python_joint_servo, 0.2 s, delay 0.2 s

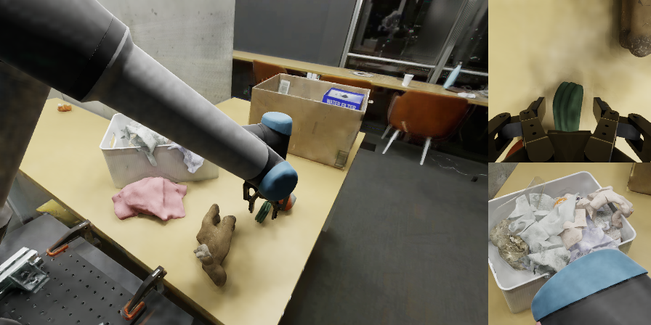R joints -211 -57 97 -128 -92 137, 595 -216 35, -5 -1 -100, -21 98 0, 59. Camera 94 -417 549, 73 41 -54, 53 -85 7
arm.servo_j([-3.689, -0.996, 1.701, -2.238, -1.607, 2.386])
arm.gripper.move(0.059)

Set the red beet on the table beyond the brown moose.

arm.servo_j([-3.690, -1.031, 1.680, -2.181, -1.607, 2.386])
arm.gripper.move(0.068)
